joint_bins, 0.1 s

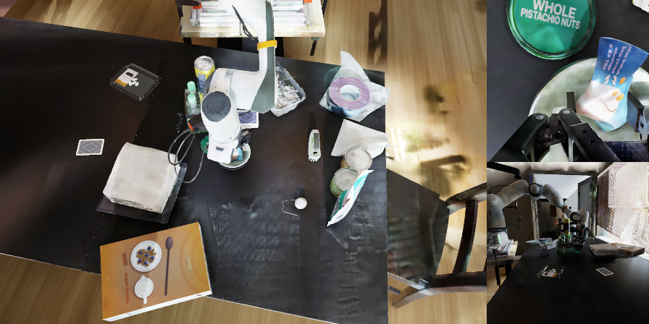R joints -4 59 -4 -74 8 121 -42, 680 -71 39, -19 8 -98, -51 84 17, 50. Camera 1186 -33 950, -46 0 -89, -1 100 0

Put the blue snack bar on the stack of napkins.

128 127 128 126 128 130 128 27
